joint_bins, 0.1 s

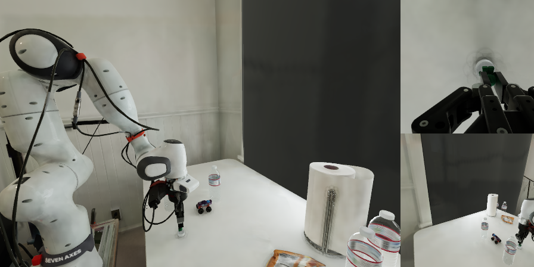R joints -15 -7 18 -165 3 160 11, 349 11 53, -1 0 -100, 18 98 -1, 14. Camera 228 -561 533, 37 91 -19, 92 -38 -5

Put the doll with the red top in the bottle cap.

128 128 128 128 128 128 128 0
